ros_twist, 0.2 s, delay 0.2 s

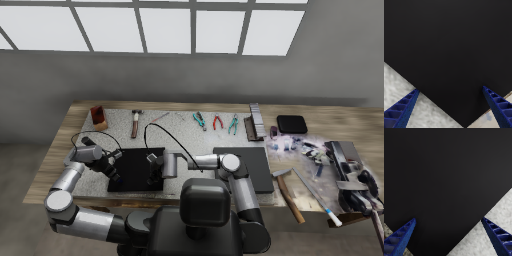R 321 216 25, 19 39 -90, 74 -66 -13, 103. L 309 450 26, 6 -21 -98, -59 -80 14, 103. Camera -105 4 1115, 57 3 -82, 4 -100 0

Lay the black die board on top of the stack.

right_twist: {linear: {x: -0.004, y: -0.005, z: 0.031}, angular: {x: -0.02, y: 0.04, z: 0.00}}
right_gripper: {position: 0.103}
left_twist: {linear: {x: -0.001, y: 0.004, z: 0.030}, angular: {x: 0.00, y: 0.01, z: 0.00}}
left_gripper: {position: 0.103}
